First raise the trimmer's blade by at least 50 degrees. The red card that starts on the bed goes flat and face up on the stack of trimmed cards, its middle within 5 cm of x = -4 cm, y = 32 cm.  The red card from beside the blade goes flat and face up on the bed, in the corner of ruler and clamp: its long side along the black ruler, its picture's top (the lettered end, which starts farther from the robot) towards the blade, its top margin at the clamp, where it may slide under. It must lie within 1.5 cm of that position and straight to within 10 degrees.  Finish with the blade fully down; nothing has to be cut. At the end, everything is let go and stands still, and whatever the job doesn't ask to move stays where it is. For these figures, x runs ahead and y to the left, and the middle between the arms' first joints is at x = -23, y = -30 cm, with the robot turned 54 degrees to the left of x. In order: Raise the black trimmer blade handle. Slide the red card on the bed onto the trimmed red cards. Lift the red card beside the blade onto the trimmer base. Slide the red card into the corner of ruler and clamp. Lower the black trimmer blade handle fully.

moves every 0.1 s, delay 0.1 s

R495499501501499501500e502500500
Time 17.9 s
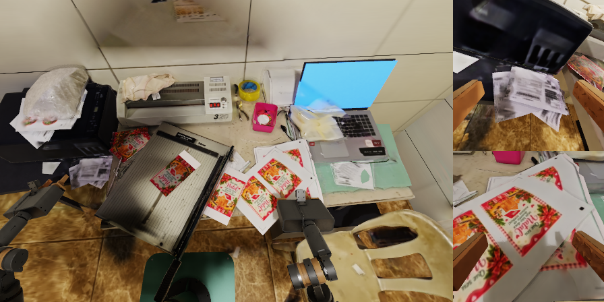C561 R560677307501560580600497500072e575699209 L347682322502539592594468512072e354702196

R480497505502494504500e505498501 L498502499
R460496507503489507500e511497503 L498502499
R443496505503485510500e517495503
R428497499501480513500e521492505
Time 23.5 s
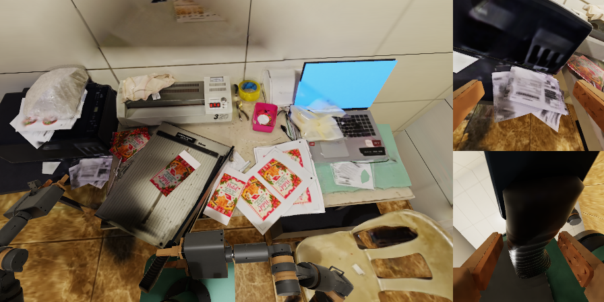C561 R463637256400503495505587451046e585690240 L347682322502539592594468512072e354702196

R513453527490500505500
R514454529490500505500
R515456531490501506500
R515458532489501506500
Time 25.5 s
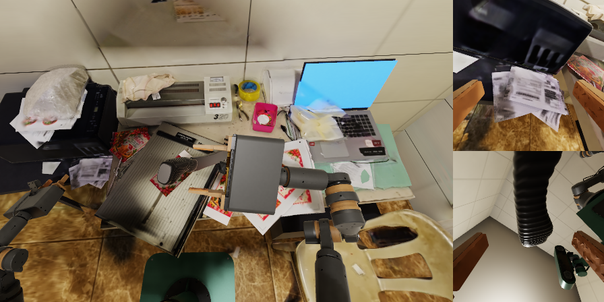C561 R489583286402483502488556418071e591665275 L347682322502539592594468512072e354702196

R525474478500503496471
R524474479501503497471e519468509
R513485489501502498481e507483506
R503496498501501500492
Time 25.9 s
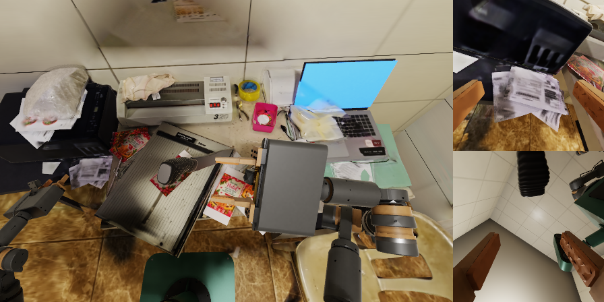C561 R498573277401487505488557419046e599654278 L347682322502539592594468512072e354702196

hold
hold
hold
hold
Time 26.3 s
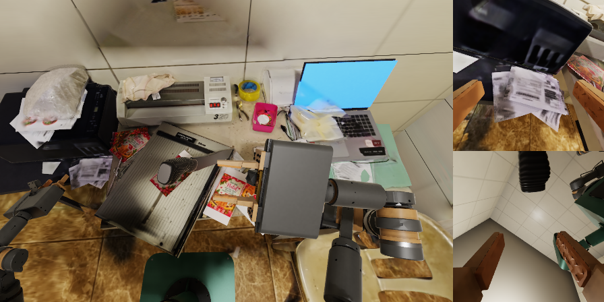C561 R498573278401487506488557419044e599654278 L347682322502539592594468512072e356703197

L515485502500500500460
L530470503500500500460
L537463505501501499460
L537463505501501499460
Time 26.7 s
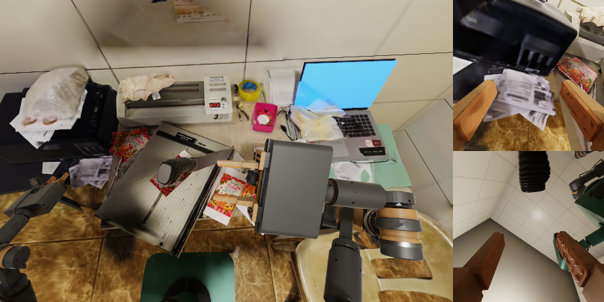C561 R498573278401487506488557419043e599654278 L356673322501541591594469513040e365703206

L521477504502500499461
L506492503501500499472
L500501500500500500484
L500500500501500500495
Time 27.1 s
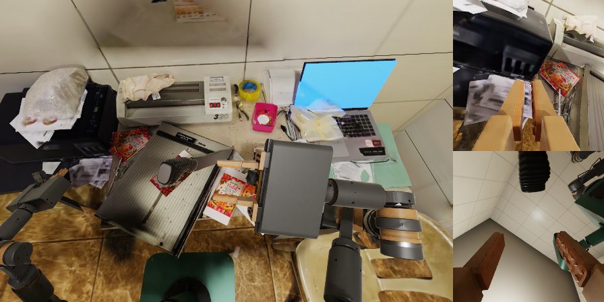C561 R498573278401487506488557419043e599654278 L362666324502538592594468512000e374702215

hold
hold
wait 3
L506500503500502501500e500500505
L522499510499507504500e502499512
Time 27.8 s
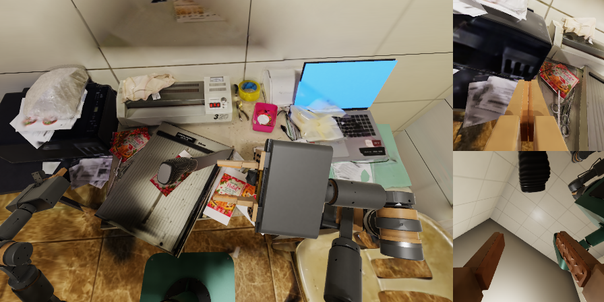C561 R498573278401487506488557419043e599654278 L363667324503539592594468511000e374702216

L544498518500514508500e504498521
L564497524501520512500e505496527
L578498526500525516500e506494536
L589498525501529519500e508491542
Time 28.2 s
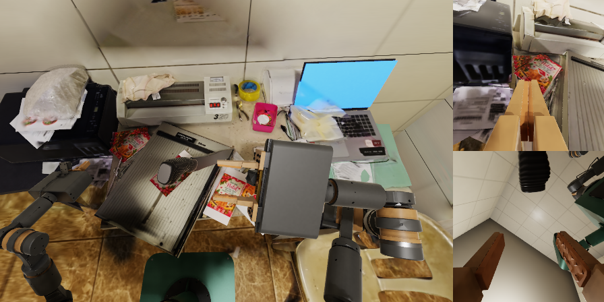C561 R498573278401487506488557419043e599654278 L389667334522542588598487482000e375700226

L595500521503531521500e509488544
L597504515503533522500e509484546
L593507509503535524500e510480548
L585510503504535525500e510476548
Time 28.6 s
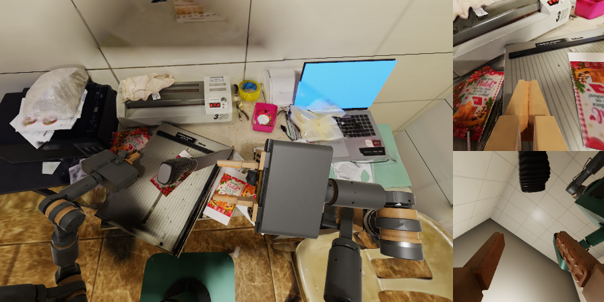C561 R498573278401487506488557419043e599654278 L432670341547553571574520436000e379693245

L575513498503533524500e509474545
L563516495503531522500e509472542
L551515494503529520500e508472537
L538515493501525519500e508471533
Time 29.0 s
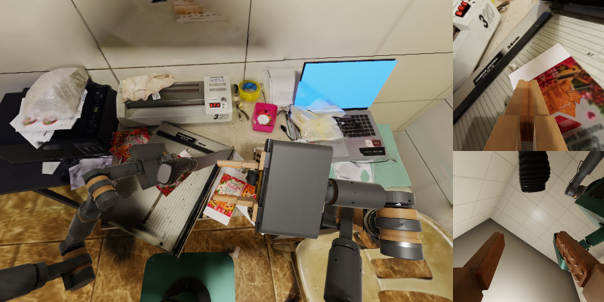C561 R498573278401487506488557419043e599654278 L461678338555569546524540412000e382682263

L527513493501521516500e507474528
L519510495501517512500e505478521
L511507497500512509500e504484515
L505503498500507505500e503490508
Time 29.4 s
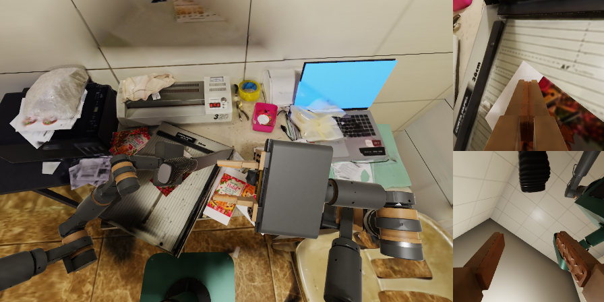C561 R498573278401487506488557419043e599654278 L470683336551580532491542410000e384673273

L502501500e501497503
L501500500
hold
hold
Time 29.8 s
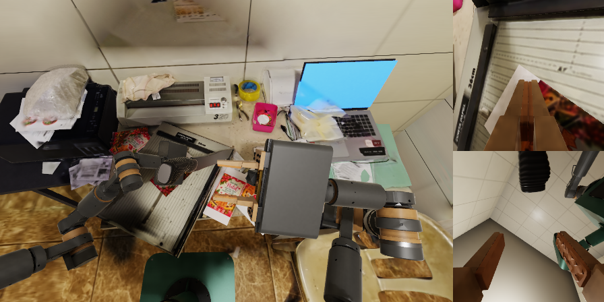C561 R498573278401487506488557419043e599654278 L470683336551581531488542410000e385671274

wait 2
L500501500
L500503500
L500503500
L500503500
L500503500
L500503500
L500503500e505503494
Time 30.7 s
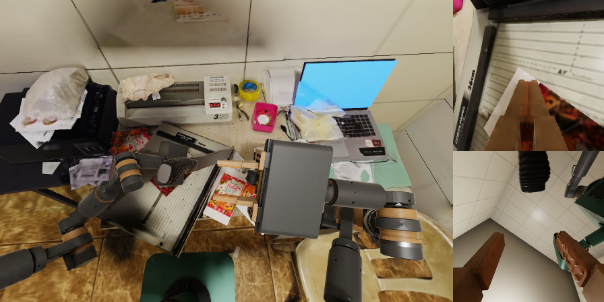C561 R498573278401487506488557419043e599654278 L471684335551580531488542410000e385672274

L500502500e506503493
L501503499
L500503500
L499503500
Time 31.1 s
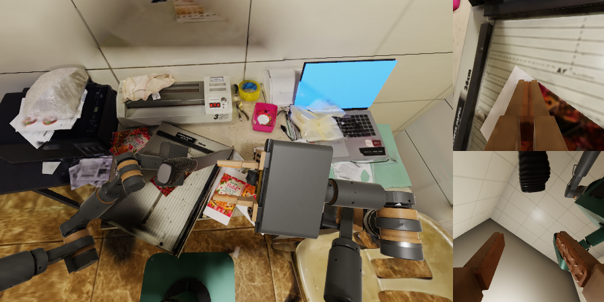C561 R498573278401487506488557419043e599654278 L471685335551581531488542410000e386673272

L500503500
L500503500
L500503500
L500503500
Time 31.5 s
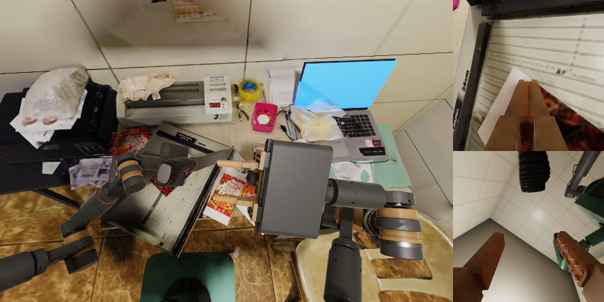C561 R498573278401487506488557419043e599654278 L471686335551580531488542410000e386673272

L500503500
L500503500e504503495
L500502500e504503494
L500500500
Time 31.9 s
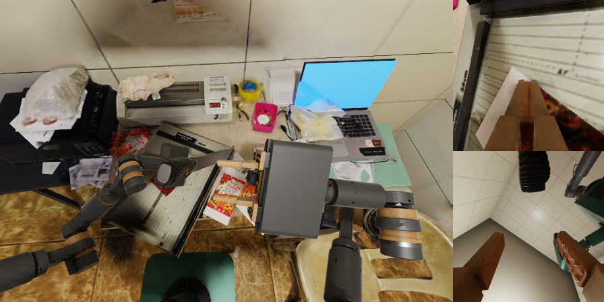C561 R498573278401487506488557419043e599654278 L471687336551580531488543410000e387674271

L500500500
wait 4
L499500506
L497501512
L495501513
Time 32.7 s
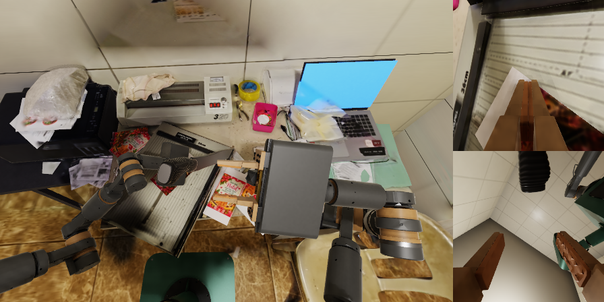C561 R498573278401487506488557419043e599654278 L471687338551580531488543410000e387673271

L496500510
L498500510
L498500513
L497500514
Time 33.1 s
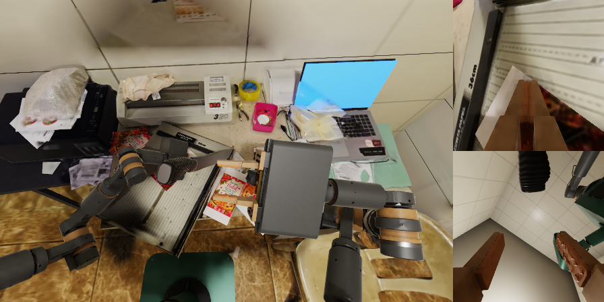C561 R498573278401487506488557419043e599654278 L470687343551580531488542410000e387671274

L498500509
L494500506
L489500506
L487500506
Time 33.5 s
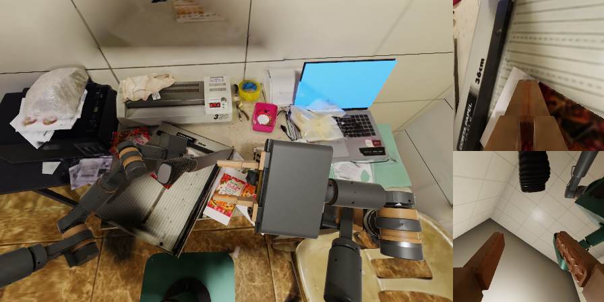C561 R498573278401487506488557419043e599654278 L467687346551580531488543410000e385670275

L491501505
L491501505
L488500505
L487500506
